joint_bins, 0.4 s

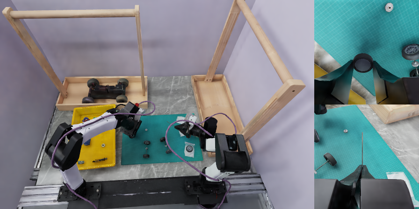R joints -7 88 16 49 -65 -27, 296 -188 84, 48 87 -15, 88 -46 12, 1. L joints -41 104 70 -37 1 -9, 280 64 54, 25 -23 -94, -52 -85 7, 34. Camera -156 -49 972, 57 -3 -82, -5 -100 1

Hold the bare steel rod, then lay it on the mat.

128 128 128 128 128 128 0 127 131 122 137 126 127 58
